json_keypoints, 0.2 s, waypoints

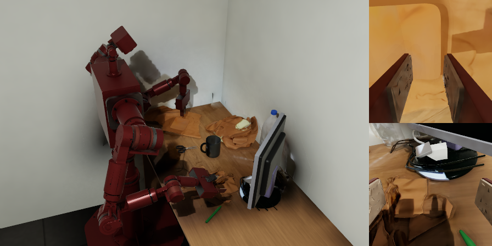R 357 -391 129, 89 8 -45, -1 -98 -19, 74. L 466 334 63, 0 0 -100, 68 73 0, 25. Camera -256 -1452 1305, 31 76 -56, 93 -38 0
{"right": {"points": [250.5, -400.9, 183.5, 357.4, -345.3, 137.8, 356.5, -437.6, 120.0]}, "left": {"points": [466.6, 333.9, 182.6, 481.3, 349.8, 62.5, 451.0, 317.3, 62.7]}}

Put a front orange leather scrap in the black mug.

{"right": {"points": [288.5, -372.1, 201.4, 375.0, -306.6, 131.8, 394.0, -398.6, 132.2]}, "left": {"points": [464.7, 302.3, 212.5, 482.7, 314.7, 92.4, 446.1, 289.4, 92.6]}}
